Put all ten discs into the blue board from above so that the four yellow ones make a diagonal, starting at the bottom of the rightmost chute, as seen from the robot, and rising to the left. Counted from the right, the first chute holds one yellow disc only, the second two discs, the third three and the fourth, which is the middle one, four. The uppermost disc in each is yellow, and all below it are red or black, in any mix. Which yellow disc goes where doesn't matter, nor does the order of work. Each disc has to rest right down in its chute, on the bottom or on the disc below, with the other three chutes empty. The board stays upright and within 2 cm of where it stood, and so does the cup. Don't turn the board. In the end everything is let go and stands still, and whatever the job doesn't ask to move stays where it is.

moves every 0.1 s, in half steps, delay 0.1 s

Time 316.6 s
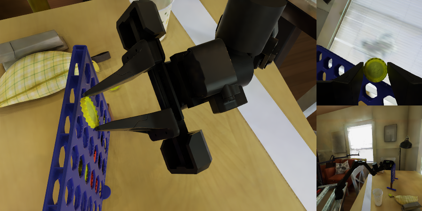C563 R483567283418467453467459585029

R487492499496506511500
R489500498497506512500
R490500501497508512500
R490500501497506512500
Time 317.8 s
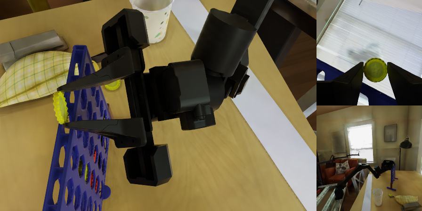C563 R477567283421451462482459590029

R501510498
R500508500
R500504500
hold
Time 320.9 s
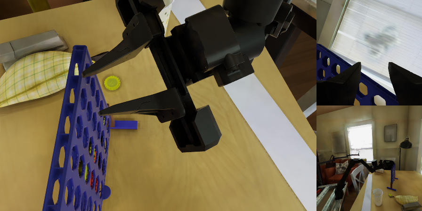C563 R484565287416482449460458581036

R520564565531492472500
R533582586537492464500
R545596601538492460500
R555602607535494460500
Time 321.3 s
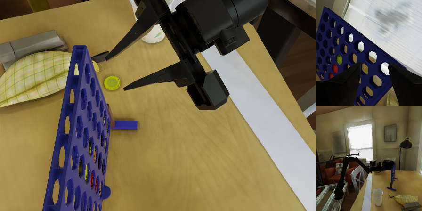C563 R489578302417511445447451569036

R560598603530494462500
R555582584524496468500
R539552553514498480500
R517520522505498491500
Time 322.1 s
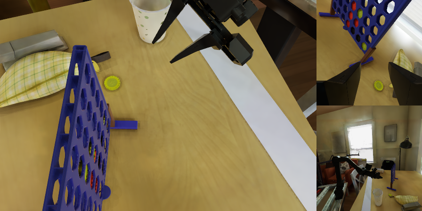C563 R501596322427543447432455557036

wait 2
R496502500501500498500
R483516497505500491500
R465530496510500483500
R453548498513500473500
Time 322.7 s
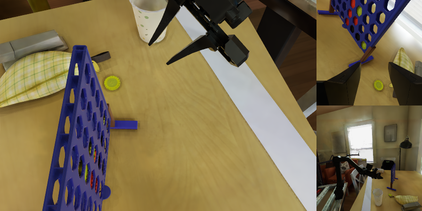C563 R499598322428547448430456557036

R443560502515500467500
R439568508516500461500
R441572517514502457500
R446572524510502455500
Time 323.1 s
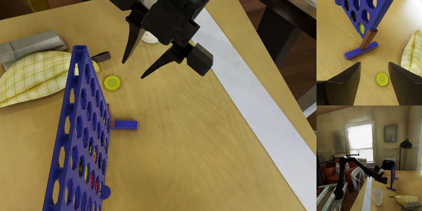C563 R488610323442568455421469553036

R452568530508504456500
R460560532504506458500
R470550531502506464500
R480536526501504470500
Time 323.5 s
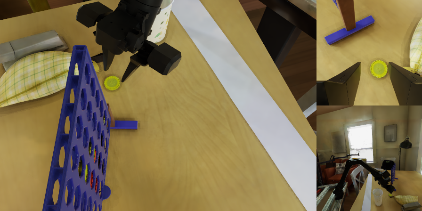C563 R479623329464584460417491556036

R489522515499502481500
R495508504500500493500
hold
hold
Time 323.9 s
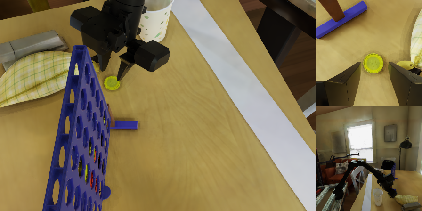C563 R477627332473588460418500557036

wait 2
R499504497500500500507
R499510497500500500507
R497510498
R498510499
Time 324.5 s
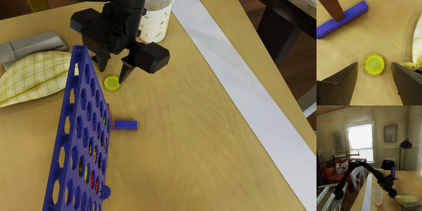C563 R477628331473588460418500557043

R498510499
R499510497
R498510499
R498510496
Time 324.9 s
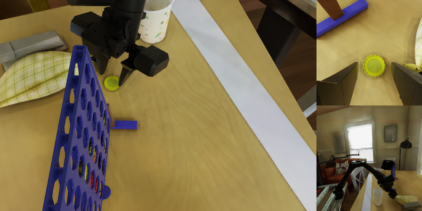C563 R477630331473588460418500557043

R497508498
R498510499
R498510499
R497510498
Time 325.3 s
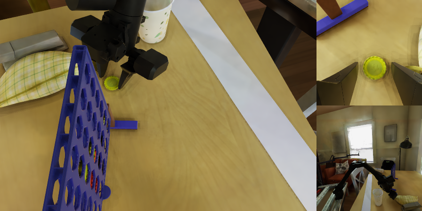C563 R476632331473588460417500557043

R499512497
R499506497
hold
hold
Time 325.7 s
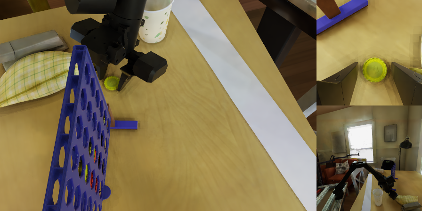C563 R476633330472587460418500557043

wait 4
R500500500500500500495
R500500500500500500495
R499500502500500500493
R502500501500500500493
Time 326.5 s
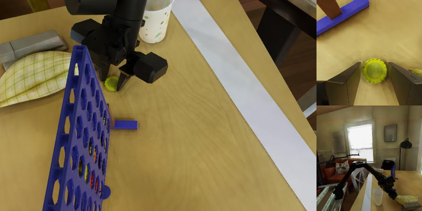C563 R476633330473587460417500556036

R502500501500500500495
R501500503500500500494
R500492500500500500495
R499480497500500500495
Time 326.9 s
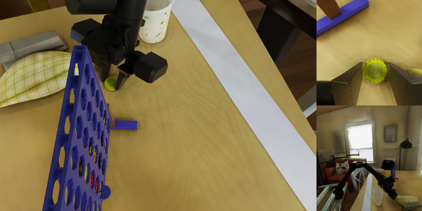C563 R476633330473587460417500556030

R505474496499498509495
R509470496499496518495
R509482496497498512500
R509480496497498512506
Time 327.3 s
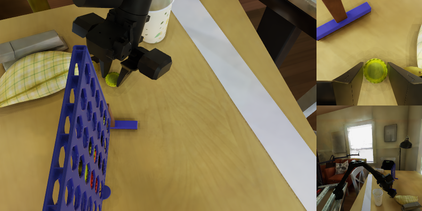C563 R477629330468586460417495556029

R512476495497496517500
R508484498499498513500
R508480495497498512500
R512476495498498515500
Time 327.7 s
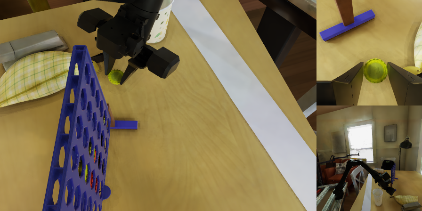C563 R479626329461582458417489555029

R509480496497498512500
R510482494497498512500
R512476495497498517500
R508482498497498512500
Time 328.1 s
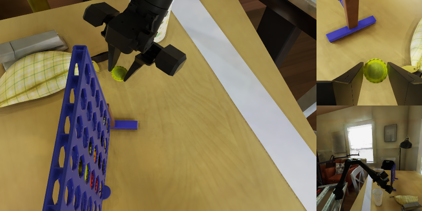C563 R482622329455578457418482554029

R509480496497498512500
R512476495497498517500
R510482494497498512500
R506482497497498512500
